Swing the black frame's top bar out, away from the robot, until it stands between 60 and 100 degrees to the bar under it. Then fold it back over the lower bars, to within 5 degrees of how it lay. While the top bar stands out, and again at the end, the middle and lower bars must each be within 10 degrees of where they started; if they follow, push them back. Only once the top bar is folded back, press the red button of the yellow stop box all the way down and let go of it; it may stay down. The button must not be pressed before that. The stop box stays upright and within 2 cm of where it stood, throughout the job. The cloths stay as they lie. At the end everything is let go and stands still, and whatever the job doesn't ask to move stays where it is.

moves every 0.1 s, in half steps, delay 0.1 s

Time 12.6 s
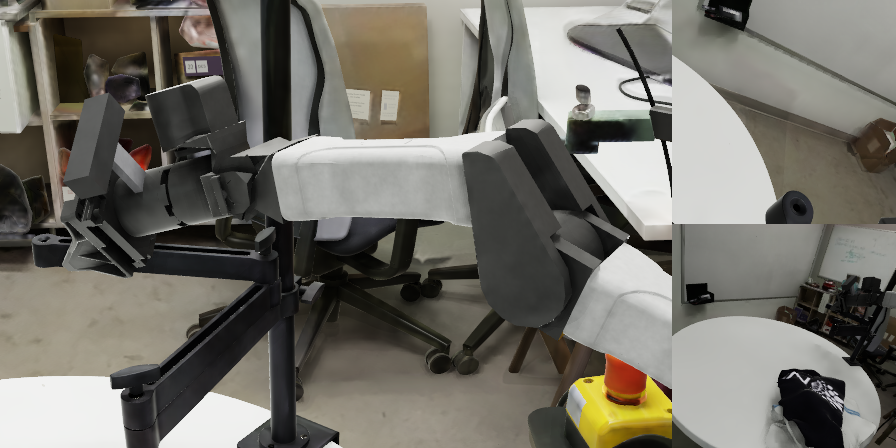C523 R437601466408531523504448585032

R509518519484512506488
R510518517484512506488
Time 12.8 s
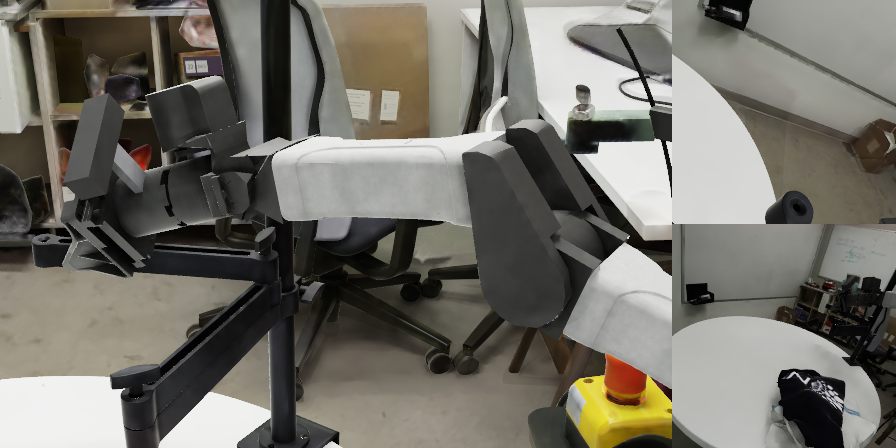C523 R437601466408531524504447585029

R511520515482510506495
R510522513481510503500
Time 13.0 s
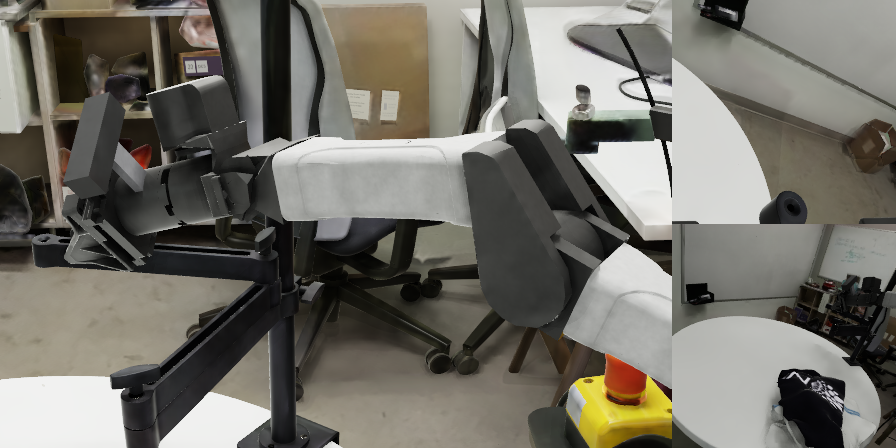C523 R437600467408531525505447584023

R510524513481510503500
R510522513481508503500
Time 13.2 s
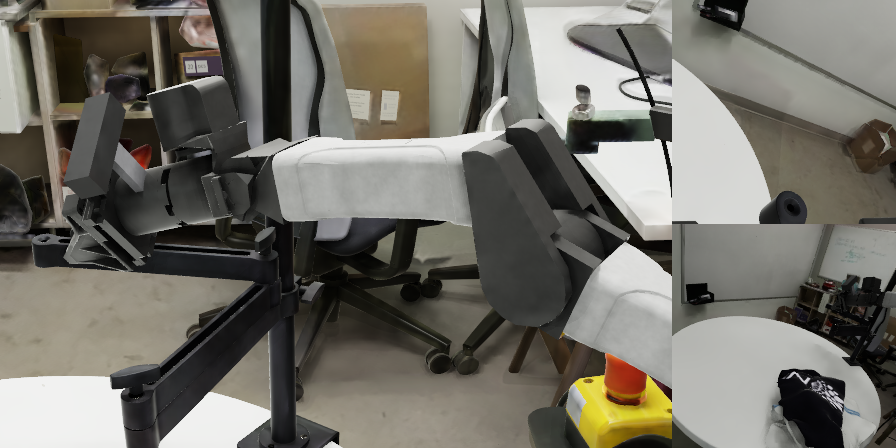C523 R437600467408530525505447584023

R511522511481508503478
R509520508483508504478
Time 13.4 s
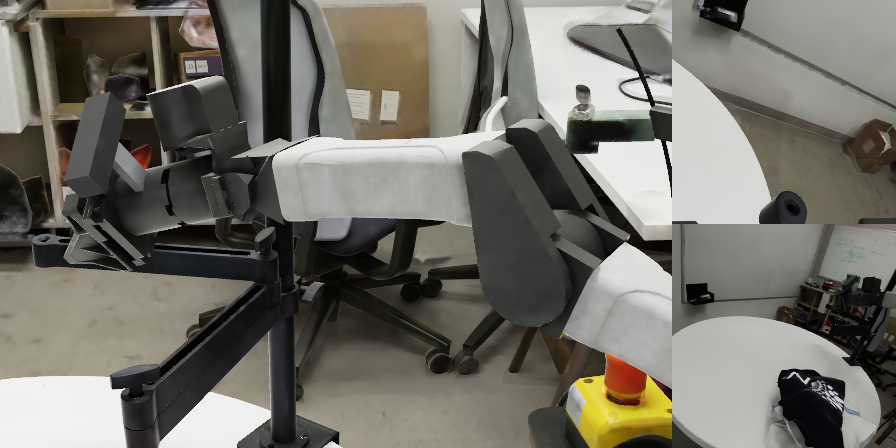C523 R437600467408530525506448585022

R509520495487504501480
R507520479490498498481
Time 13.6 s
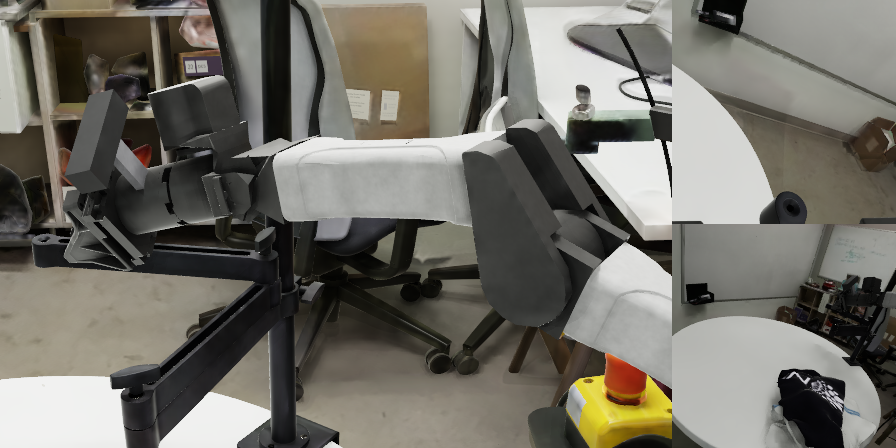C523 R437600467408529524507450586021

R506520481492498494481
R508520482491498492490
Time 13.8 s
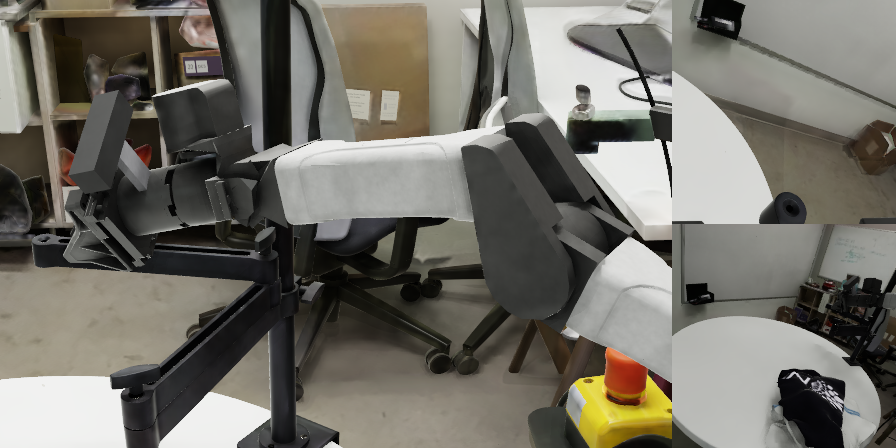C523 R437600467407527524508450586020

R508522482491498490490
R508522482491498490490
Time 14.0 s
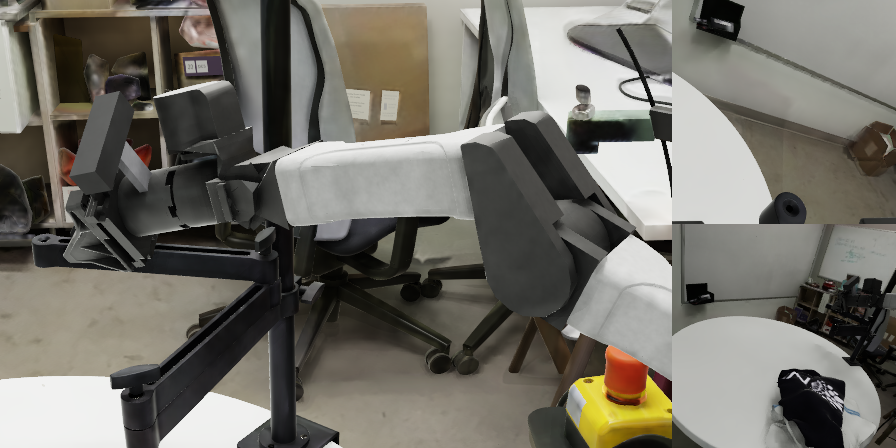C523 R437600467407527525508450586020

R508522482491498490490
R508522482491498490490
R508520482491498490490
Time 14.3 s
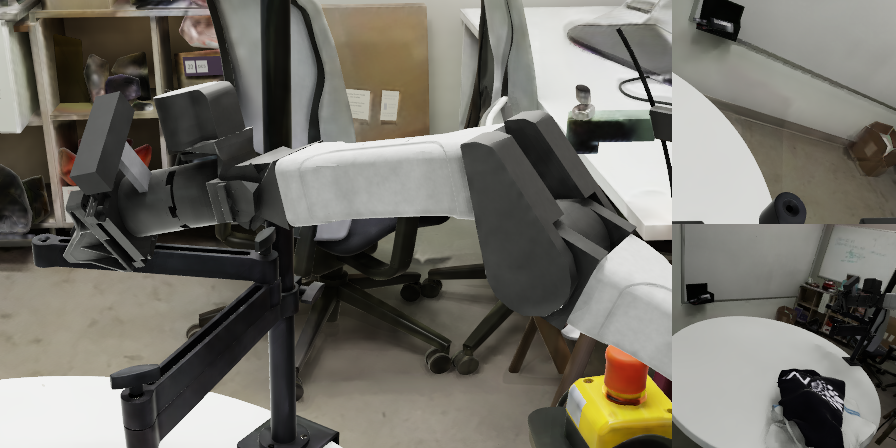C523 R437600467407527525508450586020

R508522482489498489490
R507522483489498489490
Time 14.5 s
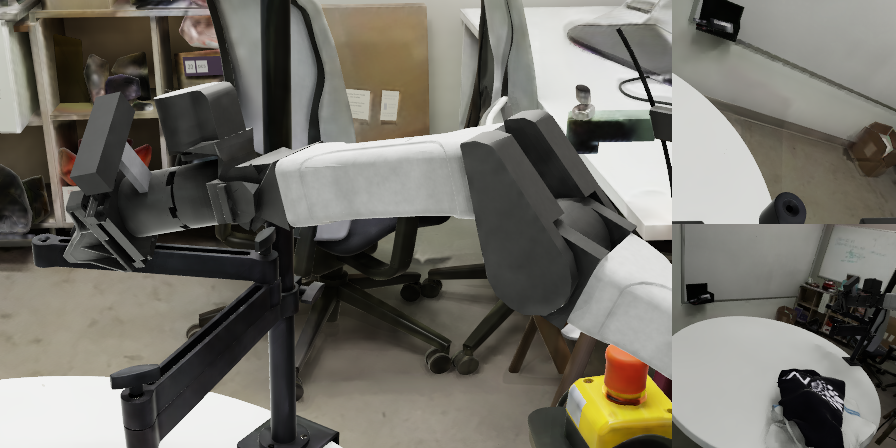C523 R437600467407527525509450586020

R507520483489498489490
R507520483489498489490
R507520483491498490490
R507520483491498490490
R509514499491504492519
R509506515490508493519
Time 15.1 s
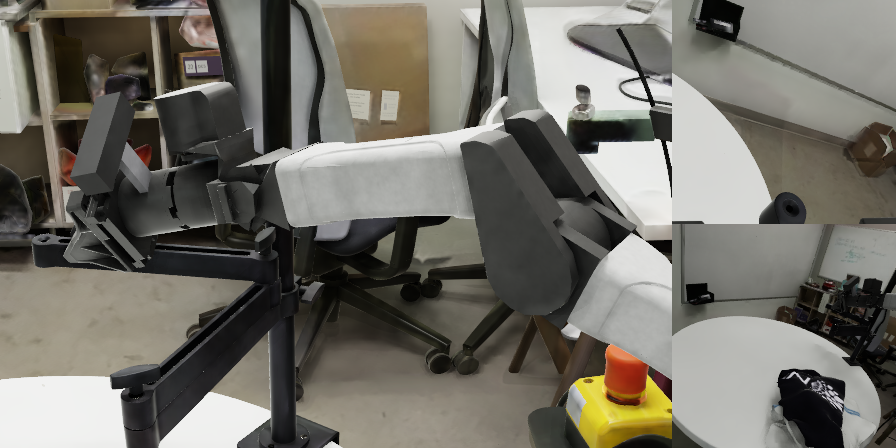C523 R437600467407527525509450586020

R510508513490508493518
R506500518497508501500
